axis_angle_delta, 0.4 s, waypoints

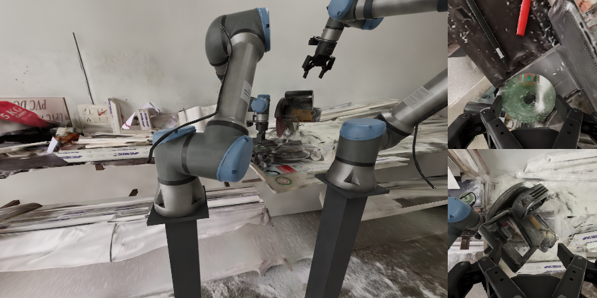R 368 -373 418, 46 -1 -89, -1 -100 0, 87. L 482 -158 17, 0 1 -100, 82 -58 0, 84. Camera -453 258 312, 94 -18 -29, -19 -98 -1

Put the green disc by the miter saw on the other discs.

right gripper: 8.7
left position: 0.3 0.0 3.9; rotation: -0.54 -0.84 -0.02 0.3; gripper: 7.7
